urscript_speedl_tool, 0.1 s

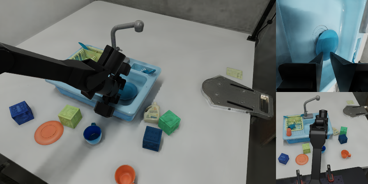R -57 483 449, 26 79 56, 35 -61 71, 16. Camera 569, 1 73 68, 100 -2 0

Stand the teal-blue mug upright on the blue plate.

speedl(in_tool([0.000, 0.000, 0.000, 0.00, 0.00, 0.00]), a=5)
rq_move(209)
